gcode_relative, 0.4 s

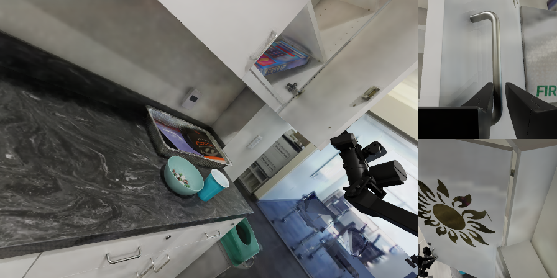R 356 -211 554, 84 -19 51, -21 -98 -1, 12. Camera 118 584 440, 61 -73 -29, -44 -63 64

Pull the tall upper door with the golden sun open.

G91 G1 X0.9 Y-1.8 Z-1.4 A0.1 B0.0 C-0.1 S19.1
